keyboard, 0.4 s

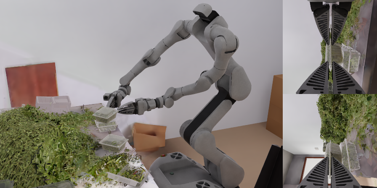R -211 775 1871, -26 1 -97, 0 100 2, 8. L -136 775 1826, -90 2 -43, 1 100 2, 10. Camera 884, 0 34 94, 100 0 0

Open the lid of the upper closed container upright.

R> z22 L> s1 z20
